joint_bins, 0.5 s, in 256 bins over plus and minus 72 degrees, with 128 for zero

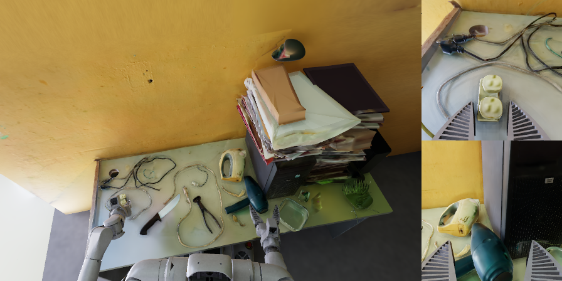R joints -144 3 8 -166 5 -24 6, 354 -252 155, 93 1 -37, 1 -100 -1, 119. L joints 116 43 -40 -131 -89 51 45, 391 504 18, 59 24 -77, 37 -93 -1, 54. Camera -102 -7 1374, 57 2 -82, 4 -100 0

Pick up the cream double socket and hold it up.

128 128 128 128 128 128 128 253 128 128 127 127 126 129 129 113
